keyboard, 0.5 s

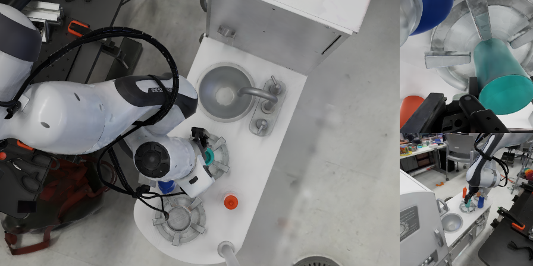R 18 1239 62, 30 95 7, 14 -12 98, 50. Camera 1311, 0 100 10, 100 0 0

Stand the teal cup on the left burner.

> x34
